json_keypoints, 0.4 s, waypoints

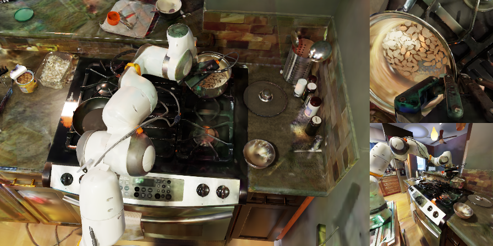R 751 -145 357, 16 -13 -98, -68 71 -20, 8. Camera -189 -244 1551, 53 8 -85, 13 -99 -1
{"arm": {"points": [732.1, -129.5, 473.9, 760.4, -155.2, 359.3, 741.7, -135.7, 353.7]}}

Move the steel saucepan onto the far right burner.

{"arm": {"points": [744.5, -127.2, 457.6, 766.6, -151.1, 341.7, 753.1, -136.9, 337.9]}}
